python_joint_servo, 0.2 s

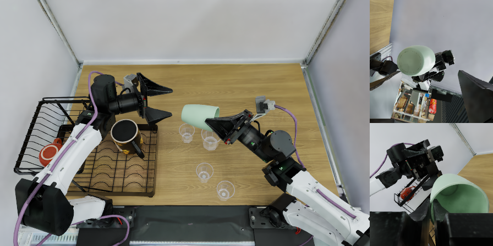R joints 37 46 29 31 -14 45, 217 -59 329, 61 76 23, 68 -35 -65, 5. L joints -15 73 59 -5 51 -89, 285 73 328, 38 -90 -20, 30 -8 95, 86. Camera -169 1 969, 51 2 -86, 1 -100 -2
right.servo_j([0.641, 0.806, 0.507, 0.534, -0.242, 0.787])
right.gripper.move(0.005)
left.servo_j([-0.265, 1.269, 1.023, -0.094, 0.889, -1.555])
left.gripper.move(0.086)

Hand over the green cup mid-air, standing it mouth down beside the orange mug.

right.servo_j([0.651, 0.789, 0.513, 0.612, -0.192, 0.800])
right.gripper.move(0.000)
left.servo_j([-0.256, 1.271, 1.007, -0.040, 0.910, -1.563])
left.gripper.move(0.087)
